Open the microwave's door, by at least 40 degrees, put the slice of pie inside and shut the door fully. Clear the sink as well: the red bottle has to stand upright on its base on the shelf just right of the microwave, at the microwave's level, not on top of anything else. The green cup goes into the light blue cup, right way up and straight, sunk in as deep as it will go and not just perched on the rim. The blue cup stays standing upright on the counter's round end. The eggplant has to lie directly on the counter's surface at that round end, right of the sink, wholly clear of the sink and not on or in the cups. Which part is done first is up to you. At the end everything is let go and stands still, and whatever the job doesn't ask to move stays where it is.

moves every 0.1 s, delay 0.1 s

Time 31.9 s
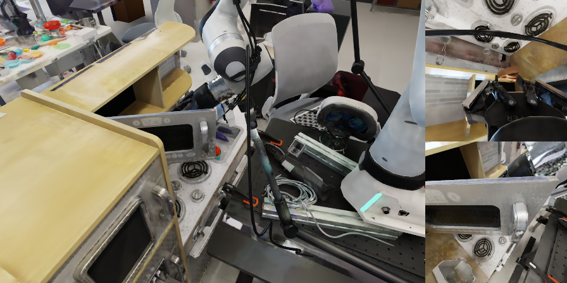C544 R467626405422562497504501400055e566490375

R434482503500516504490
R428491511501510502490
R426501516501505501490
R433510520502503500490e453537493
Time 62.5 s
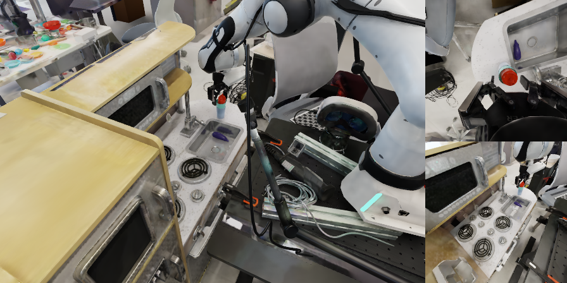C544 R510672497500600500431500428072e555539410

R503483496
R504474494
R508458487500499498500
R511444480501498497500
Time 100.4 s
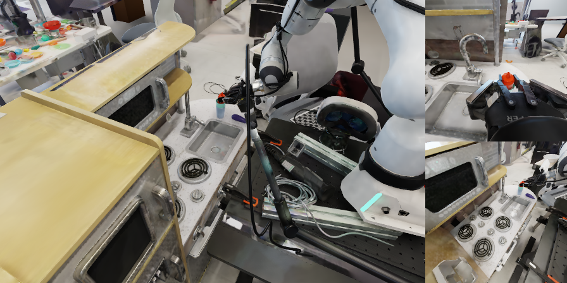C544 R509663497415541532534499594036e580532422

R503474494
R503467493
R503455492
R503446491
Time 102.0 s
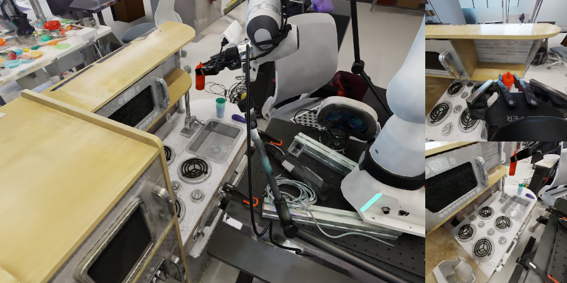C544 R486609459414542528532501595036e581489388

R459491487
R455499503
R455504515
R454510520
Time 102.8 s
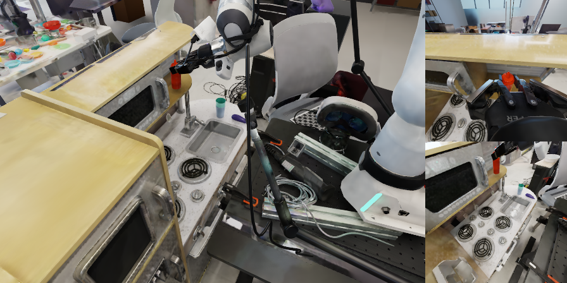C544 R466605455413541527530501595036e574491387

R485515510
R487513508
R490510507
R492508506
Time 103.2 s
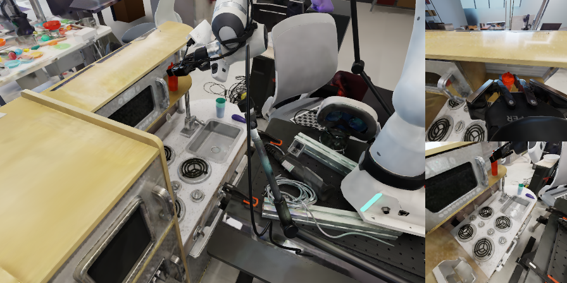C544 R463608456413541527530501595036e572494390

R493506506
R494505506
R494505505
R494505504
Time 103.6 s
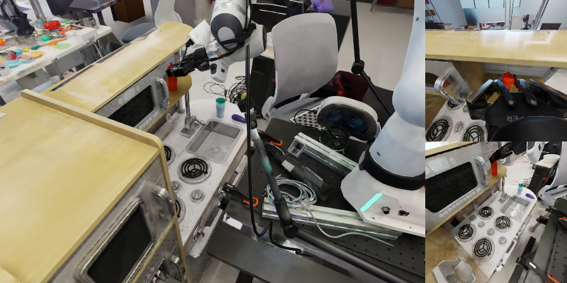C544 R462608457413541528531500595036e571495390

R496505502
R498503502
hold
R501499502
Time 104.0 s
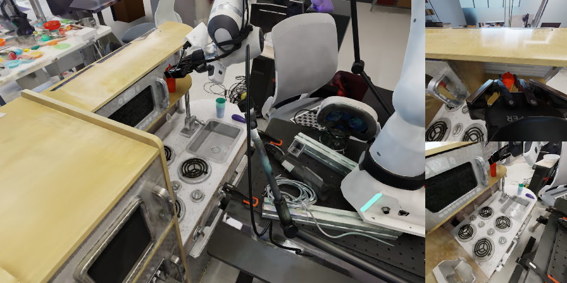C544 R461610457414541529531500595036e570496392

R502499501
R502499500
hold
hold
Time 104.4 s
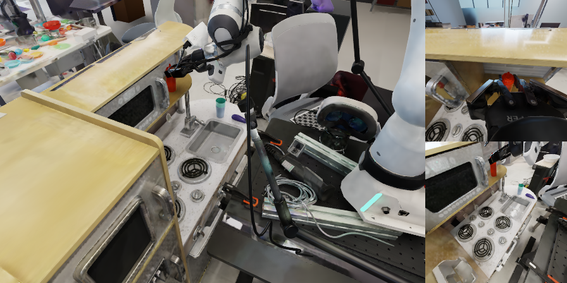C544 R461610458414541529532500595036e570497392

R501499498
R501499498
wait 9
R501499499500499500540
R501499499500499500540
R501499499500499500539
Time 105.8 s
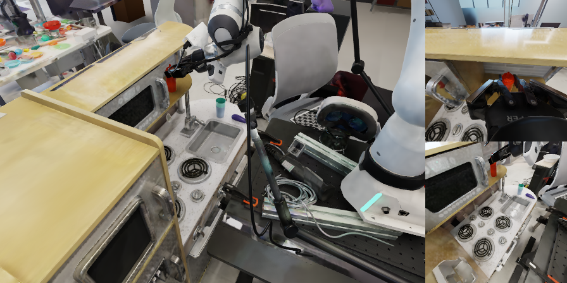C544 R461610458414541529532500595040e570497392

R500498499500499500531
R500498499500499500522
R499498499500499500513
R500499499500500500505
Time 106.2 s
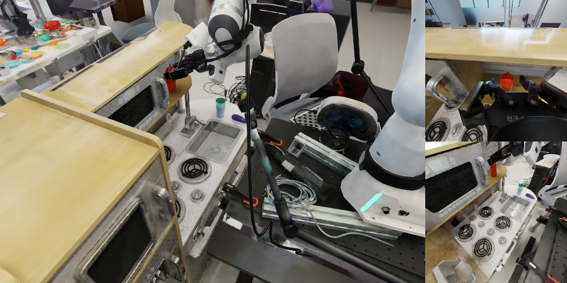C544 R461610458414542529531500595073e571496392

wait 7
R501500500
R503499499
R509499497
R515498496
R532496491
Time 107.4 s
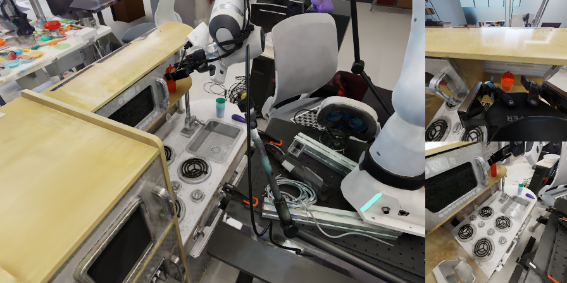C544 R462610457414542528531500595075e571495391

R546493487
R551491484
R551489483
R539489485
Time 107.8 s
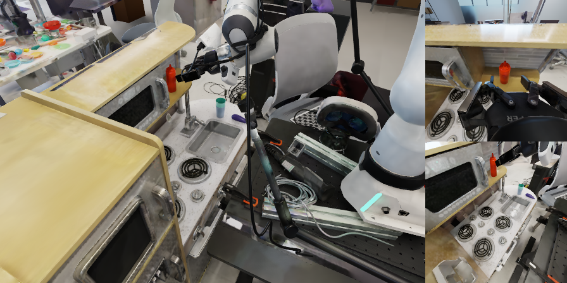C544 R473610454415543529533501594075e576491388

R528490488502498502500
R515492492501498502500
R507494495501498502500
R502496498
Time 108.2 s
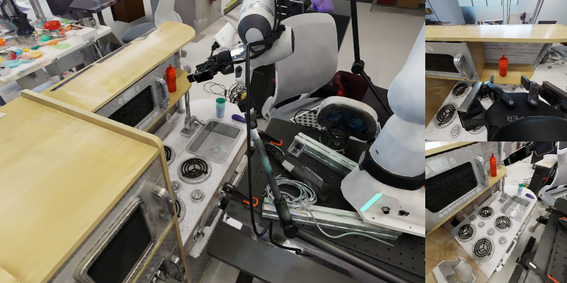C544 R482608451415543529533501594075e581487384

R500497500
R500497501
R499497501
R500498502
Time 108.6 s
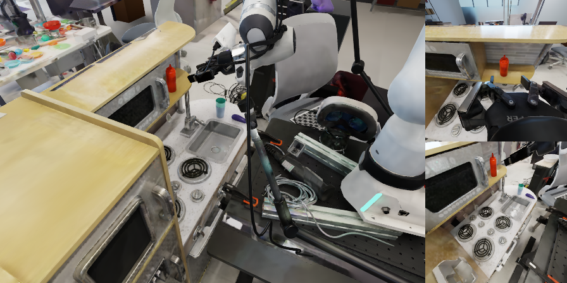C544 R482608450414542529532501595075e581486384

R501499502
hold
hold
hold
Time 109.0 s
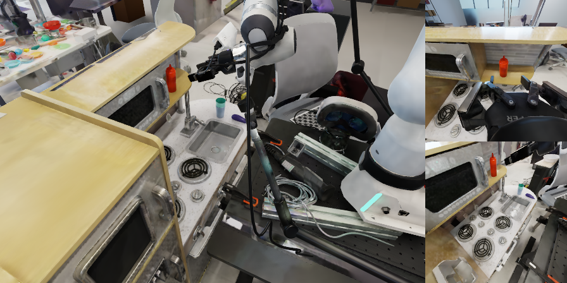C544 R482608451413541529532501595075e581486384

hold
hold
hold
hold
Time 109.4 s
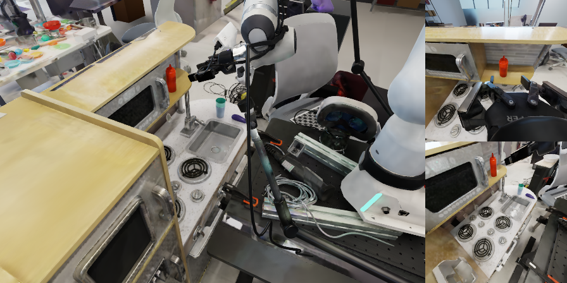C544 R483608451413541529532501595075e581486384

hold
hold
hold
hold
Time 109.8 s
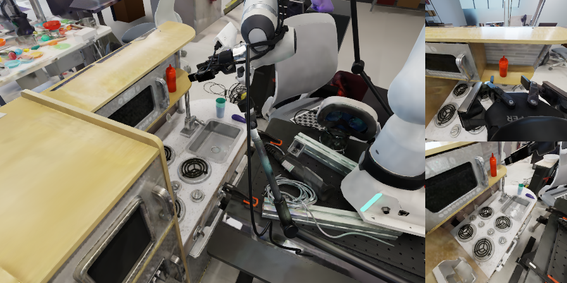C544 R483608451413541529532501595075e581486384

hold
hold
hold
hold
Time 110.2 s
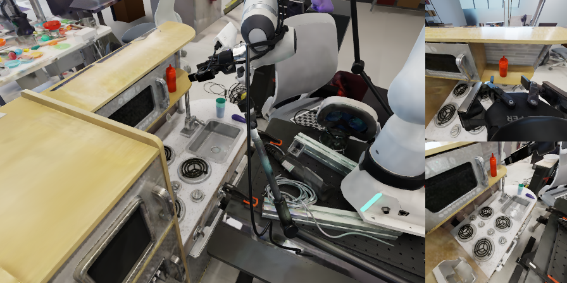C544 R482608451413541529532501595075e581486384

done
